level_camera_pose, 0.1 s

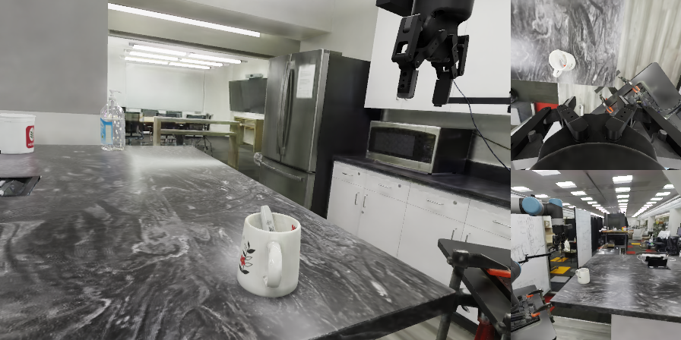R 248 -32 472, -2 100 -1, 85 2 52, 85. Camera 283, 2 20 98, 100 -8 0
R562492368498600499585502552085

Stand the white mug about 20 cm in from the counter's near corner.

R543505366498600498586503552063
